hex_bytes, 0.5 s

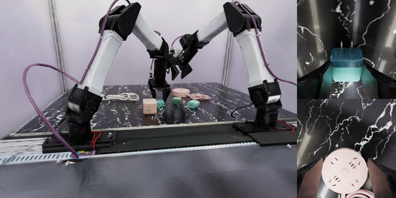R 172 178 1016, -39 72 57, 83 0 56, 70. L 52 261 799, -4 97 25, 99 0 17, 41. Camera 282, 0 30 95, 100 0 0

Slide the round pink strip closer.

9A87FA61C7F87F880F64E8008008008008008003E0
